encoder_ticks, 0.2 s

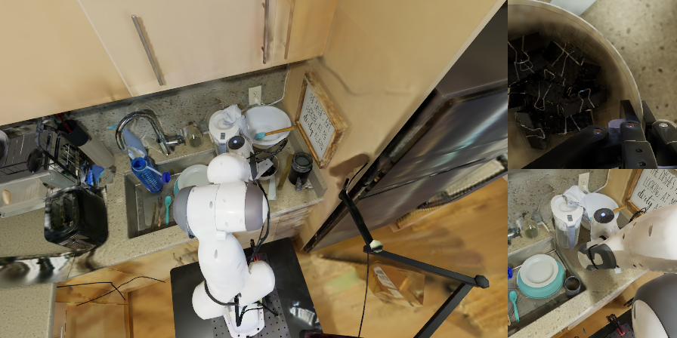R joints 4 13 -24 -136 -13 157 -33, 508 -204 243, 9 -22 -97, -42 87 -24, 6. Camera -70 -39 1309, 49 -14 -86, -28 -96 0
2098,2196,1775,499,1903,3838,1669,6

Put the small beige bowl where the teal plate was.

2161,2095,1762,379,1801,3851,1807,0
